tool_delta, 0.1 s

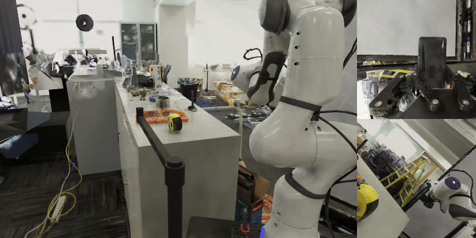R 509 315 1143, 82 53 23, -44 83 -34, 49. Camera 411, 0 30 96, 100 0 0

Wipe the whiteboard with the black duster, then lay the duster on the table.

R477509472489497497460
